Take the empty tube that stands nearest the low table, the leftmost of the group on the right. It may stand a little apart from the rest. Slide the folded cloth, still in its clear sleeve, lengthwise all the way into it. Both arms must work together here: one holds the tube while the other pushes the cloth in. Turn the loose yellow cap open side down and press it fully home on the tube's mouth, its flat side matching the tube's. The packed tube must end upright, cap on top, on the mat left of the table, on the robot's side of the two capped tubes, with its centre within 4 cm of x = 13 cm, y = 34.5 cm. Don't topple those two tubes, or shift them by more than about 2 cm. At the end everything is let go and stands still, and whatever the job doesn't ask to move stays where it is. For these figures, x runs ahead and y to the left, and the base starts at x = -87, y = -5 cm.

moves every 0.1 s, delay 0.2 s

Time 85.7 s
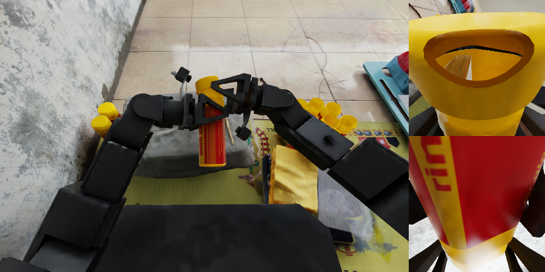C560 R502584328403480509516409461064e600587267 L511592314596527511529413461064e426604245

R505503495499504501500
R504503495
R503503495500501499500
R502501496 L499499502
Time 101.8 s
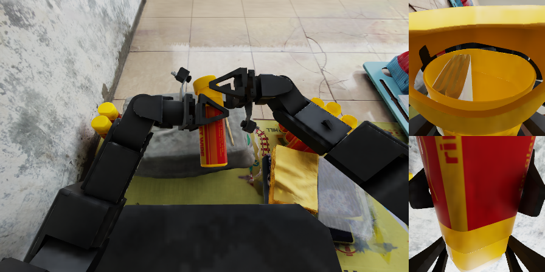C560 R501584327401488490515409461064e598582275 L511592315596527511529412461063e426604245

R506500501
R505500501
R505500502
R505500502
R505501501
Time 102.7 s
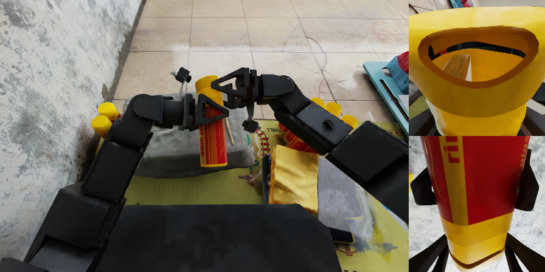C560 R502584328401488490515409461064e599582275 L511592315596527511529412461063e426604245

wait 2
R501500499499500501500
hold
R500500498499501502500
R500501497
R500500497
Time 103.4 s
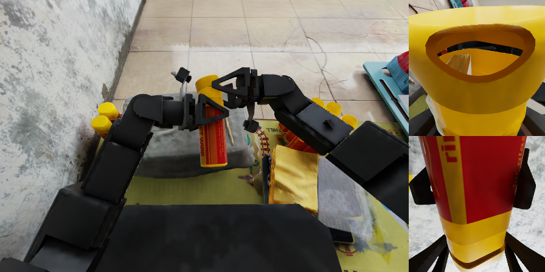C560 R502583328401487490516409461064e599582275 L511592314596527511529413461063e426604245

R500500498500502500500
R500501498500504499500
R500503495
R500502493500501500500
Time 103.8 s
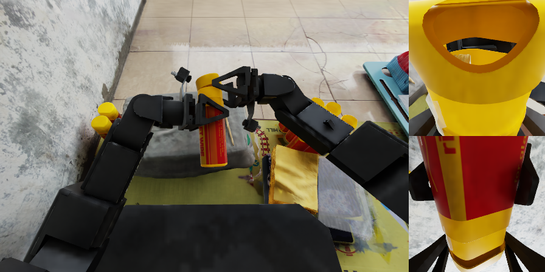C560 R503583329401488493514409460064e599582274 L511592314596527511529413461063e426604245

R499503493499501501500
R499502492499500502500
R499502493
R499503494499500502500
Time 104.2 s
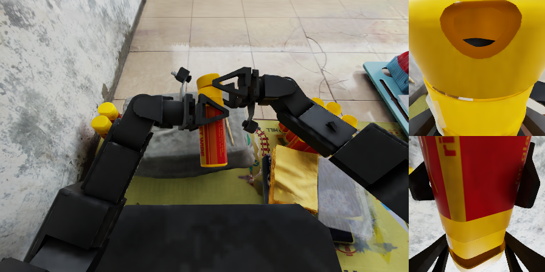C560 R503583328401487496514409460064e600582273 L511592314596527511529413461063e426604245

R499503494
R498503494
R498502496
R498501496
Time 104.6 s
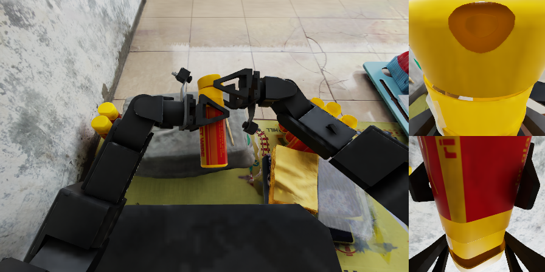C560 R503583328401486496515410460064e600583272 L511592314596527511529412461063e426604245

R498500497
R498500498
R498500498
hold
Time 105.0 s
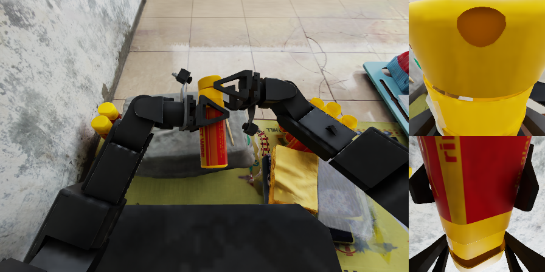C560 R503584327401485496515409460064e600583272 L511592314596527511529412461063e426604245

L499499501
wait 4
R500499501
R500499502
R499498504
R499497507
R498495509
R497493511
R496495510500500499500
R495494509501499499500
R495494508
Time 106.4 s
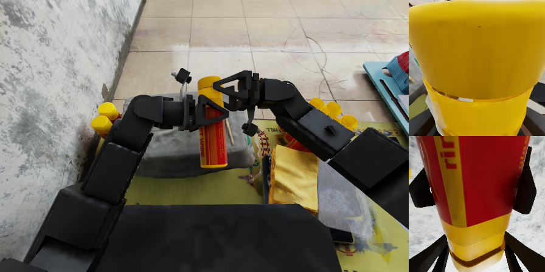C560 R502584327401486495515409462064e600583273 L511592314596527511529412462063e426604245

R495493509501500500500
R496493508501499499500
R496493506
R497494506502499500500
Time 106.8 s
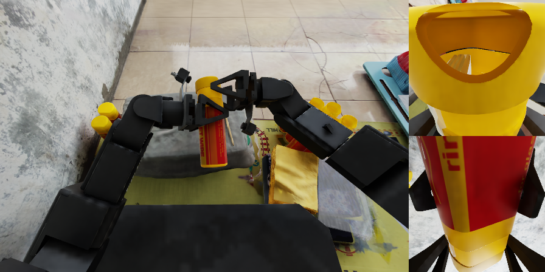C560 R501584327401487493515409462064e599583273 L511592314596527511529412462063e426604245

R498494505
R498495504501499500500
R499496503
R499496503
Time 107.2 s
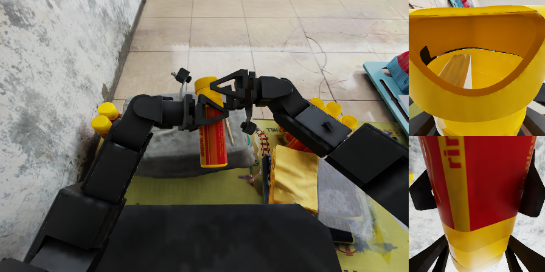C560 R501584327401487491515409462064e599583274 L511592314596527511529412461063e426604245

R498496503
R499496503
R499496504
R499497504
R499497504
R499496503
R499496503
R499497503
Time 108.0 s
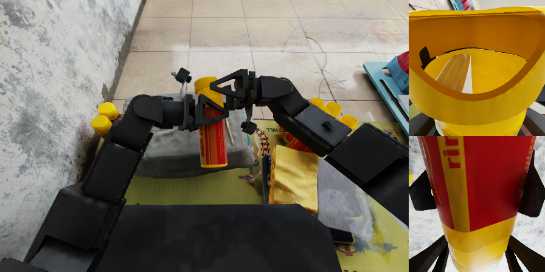C560 R501584327401488491515409461064e599582275 L511592314596527511529412461063e426604245

R499497503
R500497502
R501498502
R501498502
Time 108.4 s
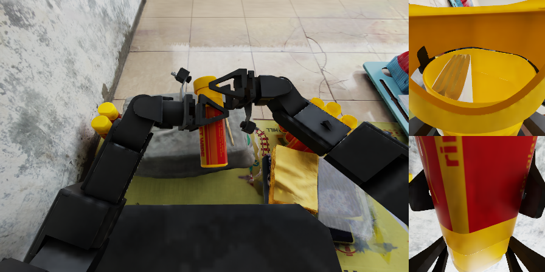C560 R501584327401488490515409461064e598582275 L511592314596527511529412461063e426604245

R501498502
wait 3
R501500500500499499500
hold
R502499500501498499500
R502500499501497499500
R502501500500497499500
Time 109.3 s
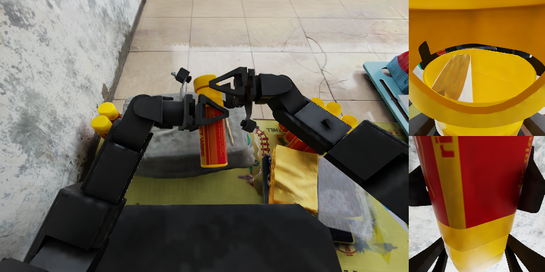C560 R501583328401488489515409461064e598582276 L511592314596527511529412461063e426604245

R501501499500497498500
R500501498501497498500
R501501497501497499500
R500501498
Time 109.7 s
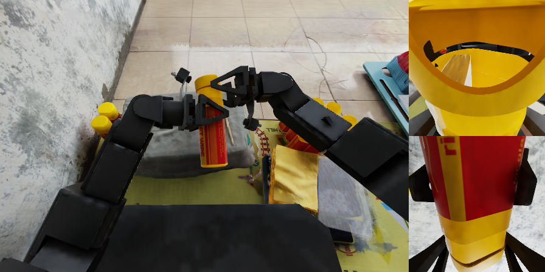C560 R502583327402490485515409461064e598581277 L511592314596527511529412461063e426604245

R500501499
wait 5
R500500499
hold
hold
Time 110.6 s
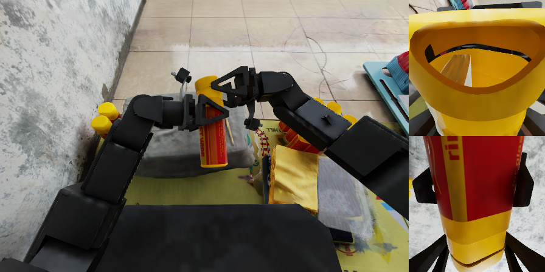C560 R502584327402490483516410460064e598580277 L511592314596527511529412461063e426604245

R500501498
R501501498
R502501498
R502502498
R503502498
R503502498
R503502497
R502502496
R503503496
R503503496
R503503496
R503502496
R503502496
R503502496
R503502496
R503502496
R503502496
R502501497
R501501498
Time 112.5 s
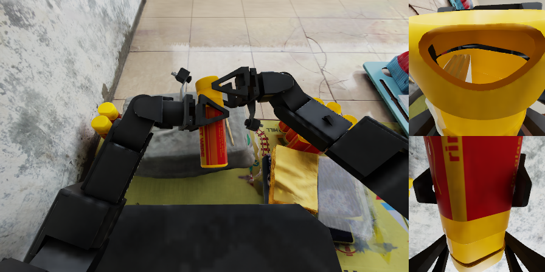C560 R502584327402490484516410460064e599580277 L511592314596527511529413461063e426604245

hold
hold
hold
R499499500
R500499503
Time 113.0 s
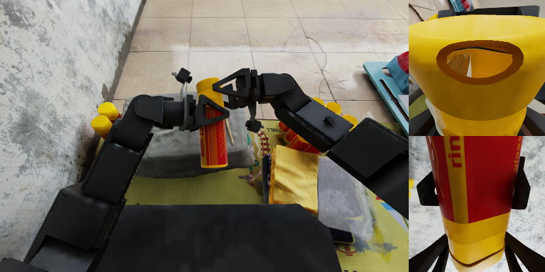C560 R503584326402490483516409461064e599581276 L511592314596527511529412461063e426604245

R499499503
R499499504
R499499505
R499499505
R499499505
R499500503
R499500502
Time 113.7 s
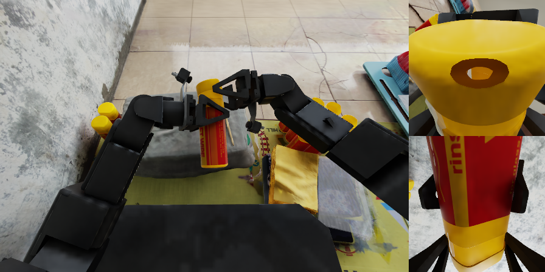C560 R503584325402490483516410461064e599581276 L511592314596527511529412461063e426604245

R500501501500502500500
hold
R499501500
R500502499
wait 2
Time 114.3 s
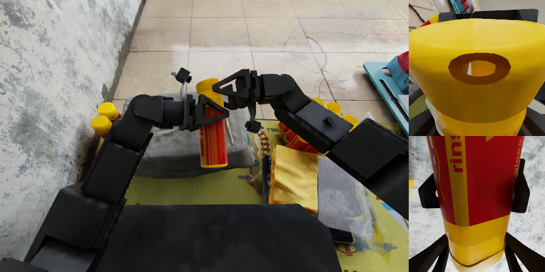C560 R502585326402490484516410460064e599581276 L511592314596527511529412461063e426604245

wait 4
R500500500499501500500
R500500499499503501500
R501500499499504502500
R501500498499503502500
R501499499499504502500
R500499499499504502500
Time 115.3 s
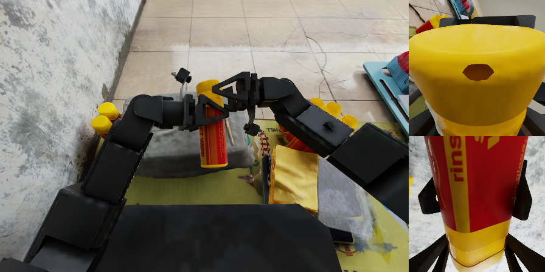C560 R502585325401488488516410461064e600582274 L511592314596527511529412461063e426604245

R500499497499504502500
R500499498500504502500
R500499497500503502500
R500499498499503501500
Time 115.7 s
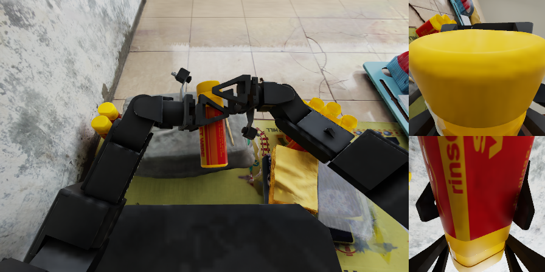C560 R502585325401485495516410460064e600584271 L511592314596527511529412461063e426604245

hold
R500498498
hold
hold
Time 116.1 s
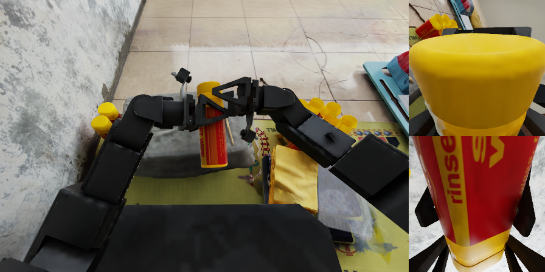C560 R502585324401484498516409461064e601585270 L511592314596527511529412461063e426604245

hold
hold
R500499498500499500509
R500500497
R500501496501498499500
